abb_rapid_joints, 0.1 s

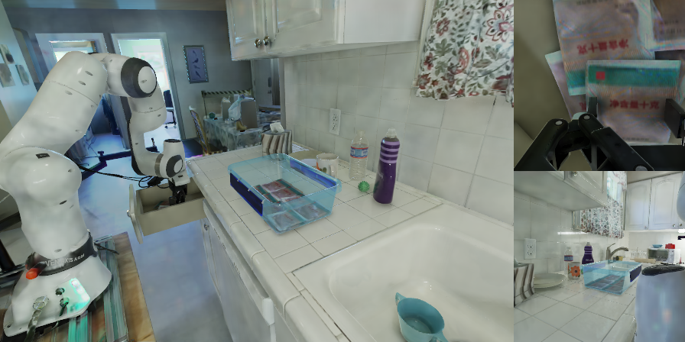R joints 28 41 15 -125 -9 168 91, 367 413 -160, -7 14 -99, 67 74 6, 65. Camera 156 -695 438, 47 79 -38, 84 -53 -7
MoveAbsJ [28.3,41.3,15.1,-124.6,-9.0,167.9,91.0], vmax, fine, tool0;
g_MoveTo 64.7;

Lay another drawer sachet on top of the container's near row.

MoveAbsJ [26.0,35.5,17.7,-127.3,-7.8,164.4,90.5], vmax, fine, tool0;
g_MoveTo 56.0;
